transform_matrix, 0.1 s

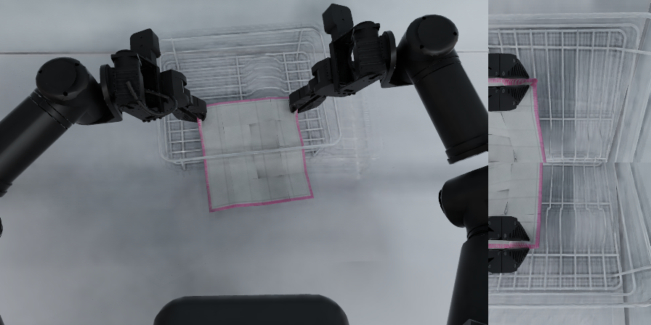R 519 -153 77, 4 35 -93, 9 -93 -35, 10. L 497 76 79, 10 -34 -94, 9 -93 35, 9. Camera 150 6 854, 29 -4 -96, -2 -100 4
right matrix: 0.996 0.085 0.039 0.519 0.066 -0.933 0.354 -0.153 0.066 -0.350 -0.935 0.077; gripper: 0.010
left matrix: 0.992 0.088 0.095 0.497 0.116 -0.933 -0.340 0.076 0.059 0.348 -0.936 0.079; gripper: 0.009

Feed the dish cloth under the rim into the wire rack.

right matrix: 0.995 0.087 0.040 0.521 0.068 -0.933 0.354 -0.151 0.068 -0.349 -0.934 0.077; gripper: 0.000
left matrix: 0.991 0.087 0.098 0.500 0.116 -0.934 -0.339 0.076 0.062 0.347 -0.936 0.079; gripper: 0.000
